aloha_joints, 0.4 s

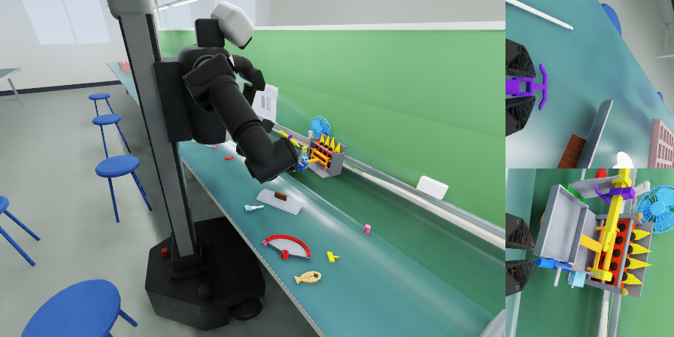R joints 146 -123 -87 -138 -54 9 -67, 323 -68 120, 80 25 -54, 36 -93 10, 10. L joints 94 154 -6 -95 -61 -45 -16, 17 592 23, -56 66 -50, 76 65 0, 21. Camera -78 -940 647, 23 83 -51, 96 -27 0
[1.646, 2.689, -0.101, -1.665, -1.070, -0.783, -0.285, 0.23, 2.553, -2.145, -1.522, -2.412, -0.942, 0.160, -1.169, 0.11]

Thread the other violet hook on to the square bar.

[1.563, 2.674, -0.132, -1.751, -1.074, -0.788, -0.309, 0.09, 2.553, -2.145, -1.522, -2.412, -0.942, 0.160, -1.169, 0.12]
